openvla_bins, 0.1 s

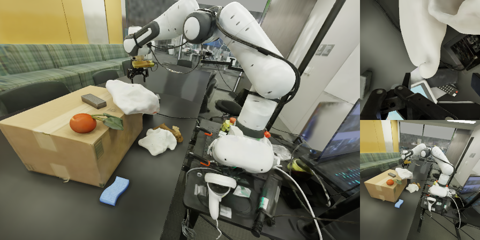R -309 -277 980, -15 76 63, -81 27 -52, 88. Camera 614, 15 -84 -53

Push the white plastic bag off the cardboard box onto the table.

126 136 136 128 128 128 255
